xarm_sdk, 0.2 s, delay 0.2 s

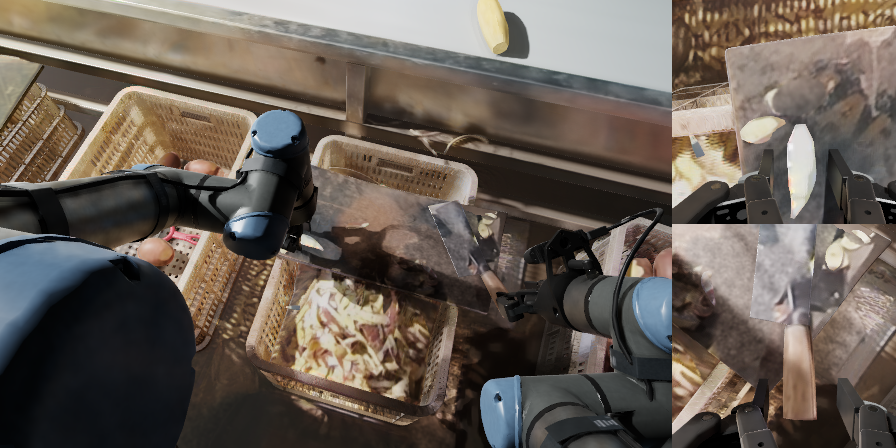R 469 -210 355, 34 26 -91, 62 -79 1, 48. L 486 187 297, 0 0 -100, 100 -8 0, 40. Camera 152 -1 1053, 44 15 -88, 30 -95 -1
right.set_servo_cartesian([468.8, -210.1, 354.8, 179.6, -25.0, 38.2])
right.set_gripper_position(469)
left.set_servo_cartesian([486.4, 187.5, 297.4, 179.9, 0.3, 85.6])
left.set_gripper_position(384)

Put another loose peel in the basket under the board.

right.set_servo_cartesian([468.9, -210.4, 354.9, 179.5, -25.1, 38.2])
right.set_gripper_position(468)
left.set_servo_cartesian([486.5, 187.5, 297.3, 180.2, 0.3, 85.6])
left.set_gripper_position(1)
